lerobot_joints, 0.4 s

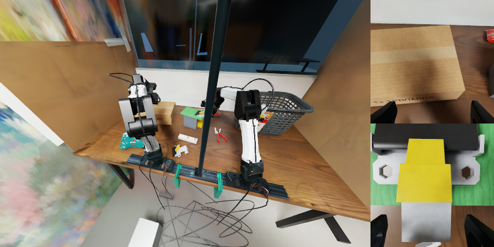R joints 23 126 111 -60 -18 -49, 426 -12 127, 10 37 -92, 97 -26 0, 73. L joints 32 68 62 -34 26 19, 329 374 278, 81 1 -58, 2 -100 0, 69. Camera -296 9 621, 76 17 -63, 22 -98 0
{"right_j1.pos": 22.9, "right_j2.pos": 125.9, "right_j3.pos": 110.9, "right_j4.pos": -60.2, "right_j5.pos": -18.3, "right_j6.pos": -48.5, "right_grip.pos": 67, "left_j1.pos": 32.3, "left_j2.pos": 67.8, "left_j3.pos": 61.6, "left_j4.pos": -34.2, "left_j5.pos": 25.5, "left_j6.pos": 18.8, "left_grip.pos": 63}

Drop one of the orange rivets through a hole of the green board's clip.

{"right_j1.pos": 22.5, "right_j2.pos": 125.3, "right_j3.pos": 112.2, "right_j4.pos": -62.0, "right_j5.pos": -18.3, "right_j6.pos": -48.9, "right_grip.pos": 69, "left_j1.pos": 32.3, "left_j2.pos": 67.8, "left_j3.pos": 61.6, "left_j4.pos": -34.2, "left_j5.pos": 25.5, "left_j6.pos": 18.8, "left_grip.pos": 63}
